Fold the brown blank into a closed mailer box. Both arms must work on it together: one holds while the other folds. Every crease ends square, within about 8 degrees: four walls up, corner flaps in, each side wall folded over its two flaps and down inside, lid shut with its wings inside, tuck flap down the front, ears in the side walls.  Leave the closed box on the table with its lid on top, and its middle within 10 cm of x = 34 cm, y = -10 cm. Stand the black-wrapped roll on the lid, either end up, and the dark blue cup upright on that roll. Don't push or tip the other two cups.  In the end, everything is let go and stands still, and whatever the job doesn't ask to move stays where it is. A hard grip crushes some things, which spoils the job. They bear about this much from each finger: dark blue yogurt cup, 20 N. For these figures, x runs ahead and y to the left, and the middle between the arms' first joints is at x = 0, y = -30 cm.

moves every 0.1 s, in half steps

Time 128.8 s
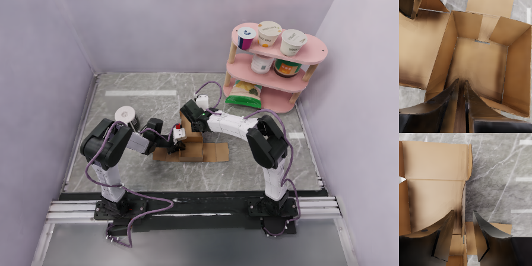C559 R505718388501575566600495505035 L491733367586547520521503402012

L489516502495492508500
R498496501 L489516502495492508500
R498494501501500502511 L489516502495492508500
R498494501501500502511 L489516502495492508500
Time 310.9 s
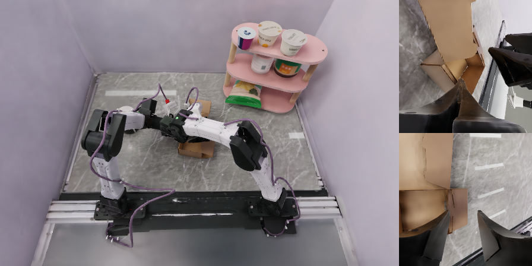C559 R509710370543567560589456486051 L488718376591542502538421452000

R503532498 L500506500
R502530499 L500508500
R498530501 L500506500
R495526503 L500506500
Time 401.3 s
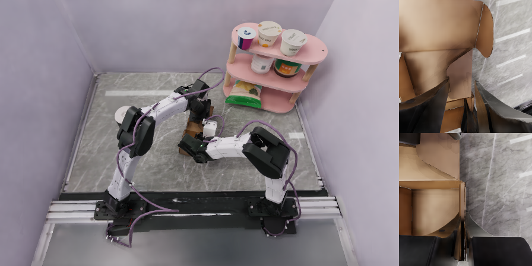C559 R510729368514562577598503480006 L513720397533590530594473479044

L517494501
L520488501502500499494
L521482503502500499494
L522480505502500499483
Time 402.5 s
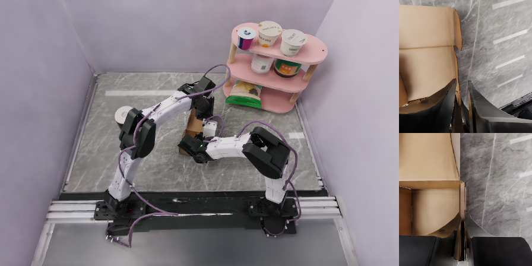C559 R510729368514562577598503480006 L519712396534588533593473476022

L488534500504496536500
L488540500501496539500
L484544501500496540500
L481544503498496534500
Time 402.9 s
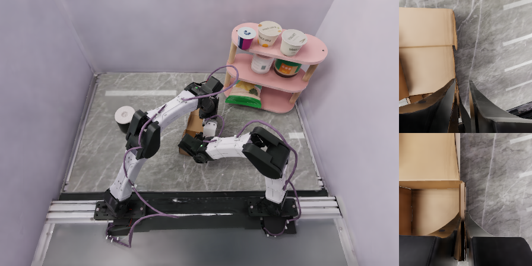C559 R510729368514562577598503480006 L521712396524590536596484476025

L476544503498496527500
L475542502497498521500
L480538506496498517500
L483536506497498514495
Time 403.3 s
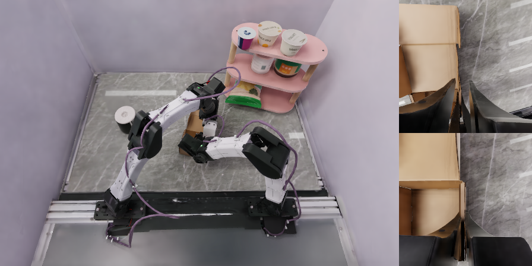C559 R510729368514562577598503480006 L519713395520591536597489477025

L485536507497498514495
L488534508498500511500
L492524505498500508500
L495508503
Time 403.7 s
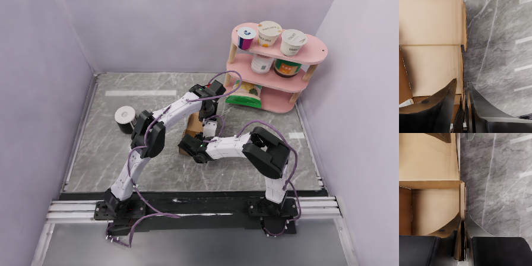C559 R510729368514562577598503480006 L518718395514593534597494477021

L498494504
L500490504503500498486
L500492504502500499486
L501496502502500499490
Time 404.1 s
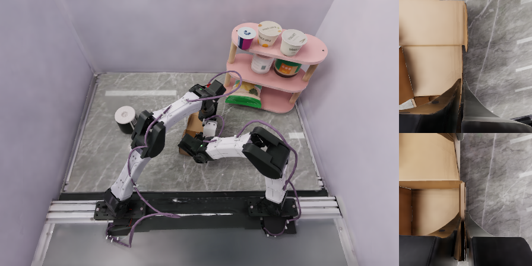C559 R510729368514562577598503480006 L518718395514593535597495477005

L501496502
hold
hold
hold
L501496502501500497496
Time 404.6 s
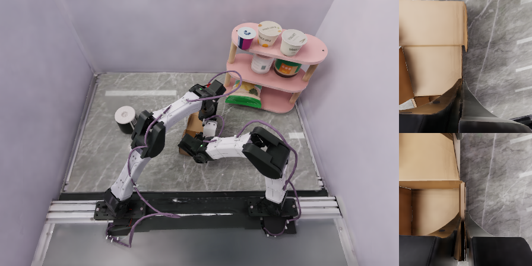C559 R510729368514562577598503480006 L518718396513593535597495477003

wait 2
L503498498
L503498498
L503498498
L503498498
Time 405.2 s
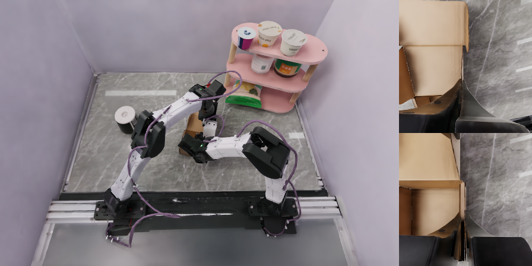C559 R510729368514562577598502480006 L517718396513593535597495477001

L503496498501500497514
L503496498499500498510
L502496499499500498509
L499496498
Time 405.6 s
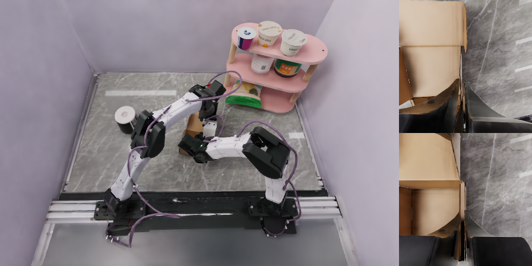C559 R510729368514562577598503480006 L518718396515592535597494476011

L499496498
L499496498
L497496499501498502516
L497496499501498502516
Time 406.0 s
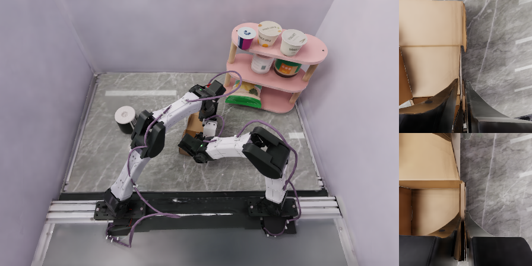C559 R510729368514562577598503480006 L518718395515592535597493476021

L497496499501500502512
L497496502
L497496502
L498496501
L498496501
L498496501
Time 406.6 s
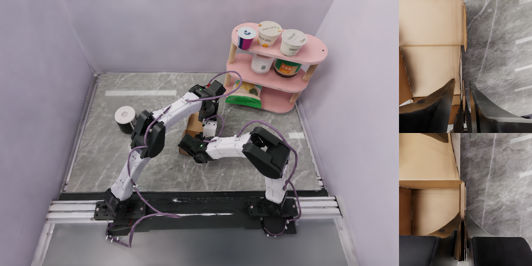C559 R510729368514562577598503480006 L518718395515593535597494476027

L497496502
L499496503
L499496503
L501496502
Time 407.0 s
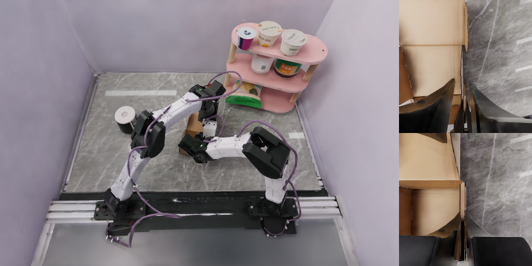C559 R510729368514562577598503480006 L518718395514593535597494476027

L501496502
L501496502
L501496502
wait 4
R500500500500500500514 L500488500
R501500502500500500511 L500476500
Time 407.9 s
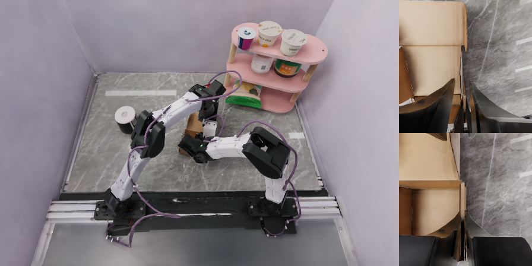C559 R510729368514562577598503480012 L518717396514592536597494476027

R501500502500500500522 L500466500
R500500500500500500512 L499466498
R500500500500498500509 L496472493
L493476493495500503500
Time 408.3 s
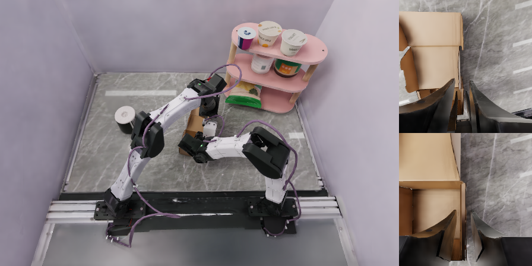C559 R510729369514562577598503480028 L519709397517591538597492476027

L493476493493500504500
L493474493492500505500
R501494494505500497500 L495492492493500507500
R503486493510500496500 L494526490488500510500
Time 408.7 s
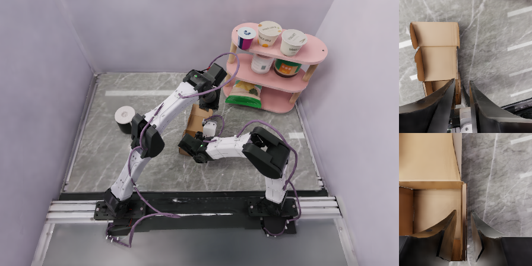C559 R510729369514561578598503480028 L519695398521588542596489476027

R503478493511500495500 L477562498486500519500
R499474491514500496500 L466566514490498521500
R495470489519500497500 L458556534497498521500
R496472486526500495500 L450546548502498522500
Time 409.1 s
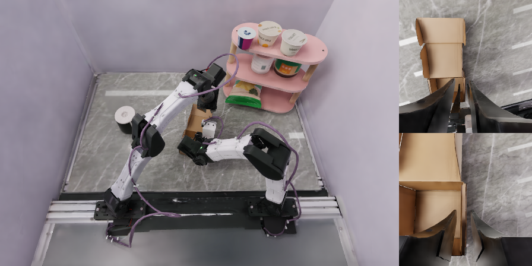C559 R510727368515557581598502481028 L517696397517590541597493476027

R499476484529502493500 L443544560503500524500
R498478485531502497500 L442548561503500524500
R497480492526504500500 L443560556497502521500
R498486497517504501500 L442570551491502520500
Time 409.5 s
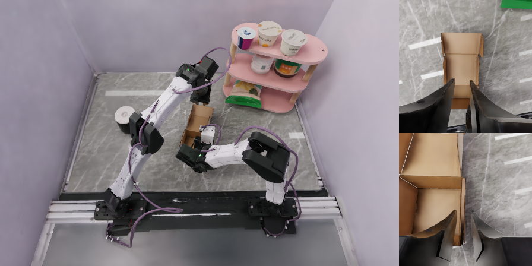C559 R509725365516546587598499482028 L508694406511588547598499478027

R498490501511504502500 L446572553488504515500
R498492501507504503500 L451574553487504513500
R497496499 L465572534486504511500
R496498498 L477580520484506508500
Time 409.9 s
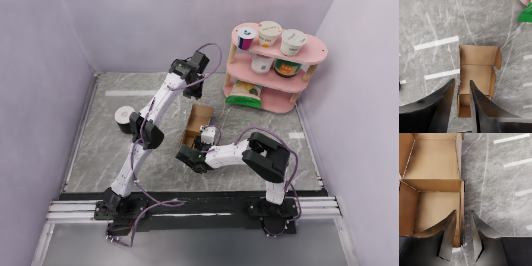C559 R510724366517543589598501480028 L499696416507587548598503480027

R496498498 L488586508481508507500
R496500498 L498580504482508505500
L504568507487508501500
L508566512489506498500
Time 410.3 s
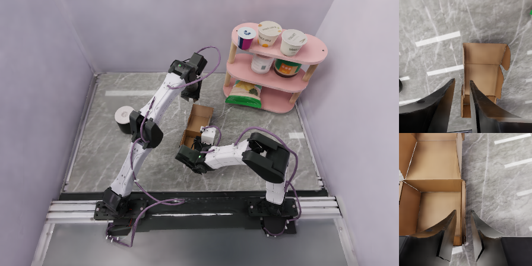C559 R509723366517542589598502480028 L497700416506590544598504478027

L504572514489506498500
L503572512487504499500
L503560512490504499500
L506546513493504497500
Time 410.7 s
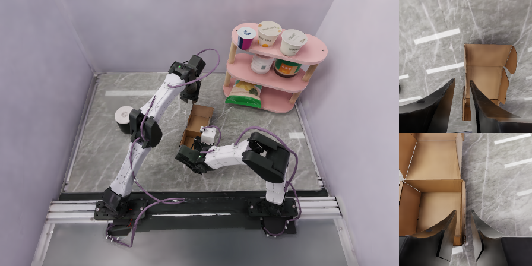C559 R509723366517542589598502480028 L496705416506591541597503478027

L509552513493506497500
L506562513491504496500
L505562511492504498500
L503562508490504499500
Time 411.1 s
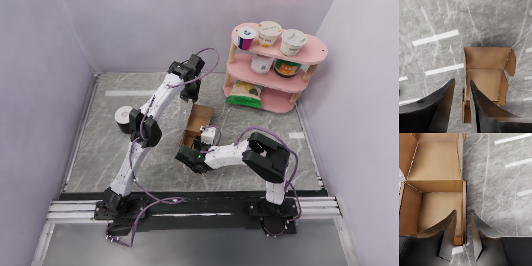C559 R509723366517542589598503480028 L496706418508591541597502478027

L505556504491504501500
L508544505493504500500
L508542505493504500500
L508542505493504500500
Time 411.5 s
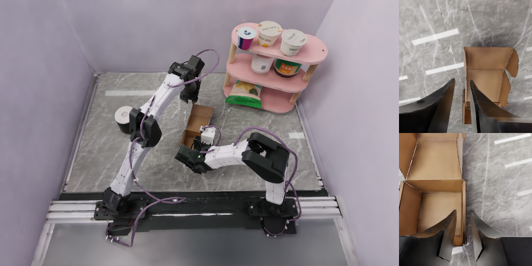C559 R509723366517542589598502480028 L496707418508591540597502477027

L508542505493504500500
L505538504494502499500
L502524503
L499506503
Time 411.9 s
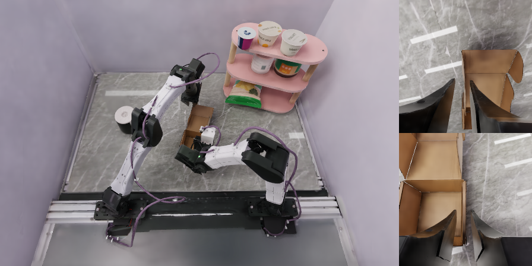C559 R509723366517542589598502480028 L497713418509592538597501476027

hold
L499496498
L498496494
L498494494
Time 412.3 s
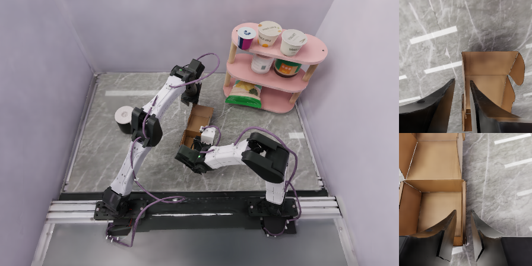C559 R509723366517542589598502480028 L497714418509593537597501476027

L498490497
L499482498
L500482500
L500482500
L500482500
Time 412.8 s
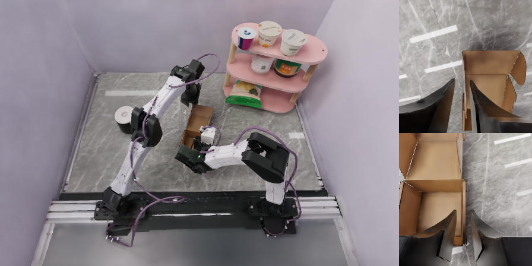C559 R509723366517542589598502480028 L497714418509593537597501476027

L500488500
L500494500
hold
L500506500
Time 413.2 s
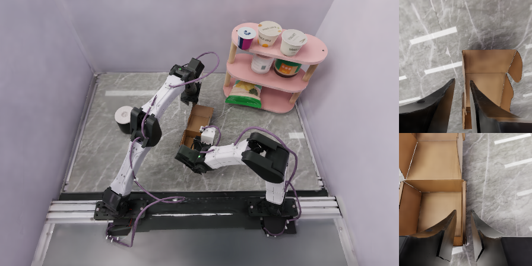C559 R509723366517542589598502480028 L497712418509592538597500476027

L500506500
L500506500
L502504499
L500504500
L500504500
L500504500
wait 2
R500500500500500500485 L498504501
R500500500500500500485 L498504501
R500500500500500500489 L499506498
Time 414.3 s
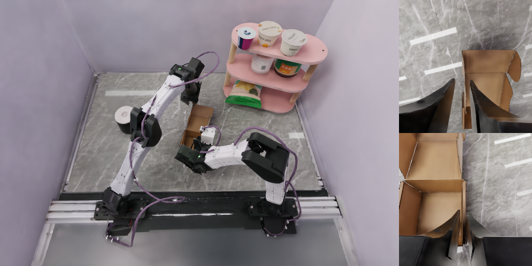C559 R509723366517542589598502480014 L497711419510592539597500476027

L499508498
L499510498
L497510499
R500500500500500500487 L499510498
R500500500500500500487 L499510498
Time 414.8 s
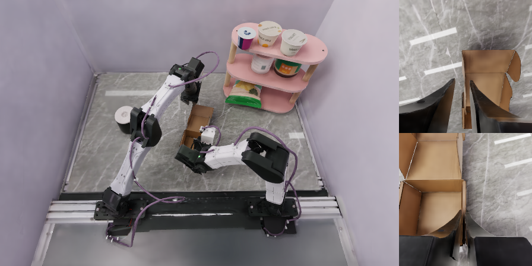C559 R509723366517542589598502480007 L497711419510592539597500476027

R500500500500500500493 L499508498
R500500500500500500495 L499508498
R500500500500500500495 L499508498
R500500500500500500495 L499508498
L498514501
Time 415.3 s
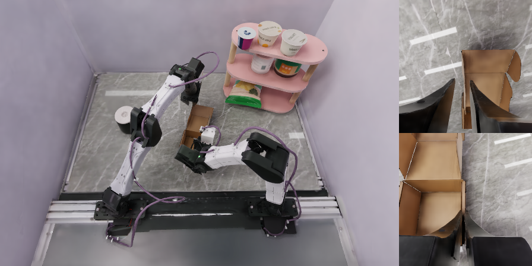C559 R509723366517542589598502480006 L497711418509592538597500476027

L498520501
L499530503
L503528508
L507508515508500497500
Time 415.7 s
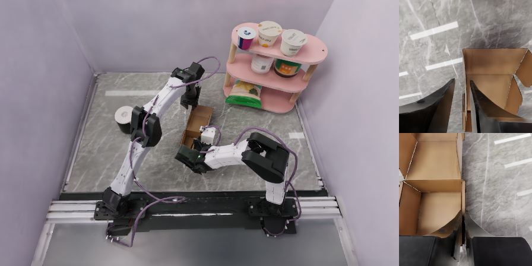C559 R509723366517542589598502480006 L496718417507594534597502476027

L509498518511500495500
L507494519511500495500
L505496516510500496500
L506488517511500495500
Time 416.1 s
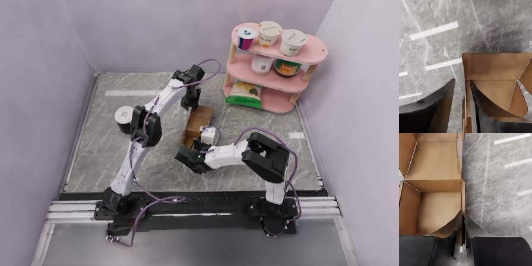C559 R509723366517542589598502480006 L496722417507594534597502476027

L506490517511500495500
L505492516511500495500
L505484516511500495500
L505474516510500494500
